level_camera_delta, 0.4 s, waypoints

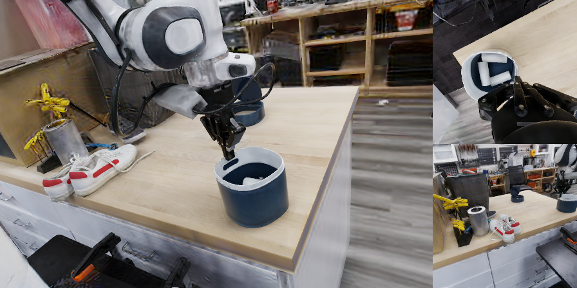R -42 320 548, 1 100 0, -58 0 81, 2. Camera 431, -10 47 88, 98 21 0

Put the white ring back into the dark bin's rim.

R501501500501499503518
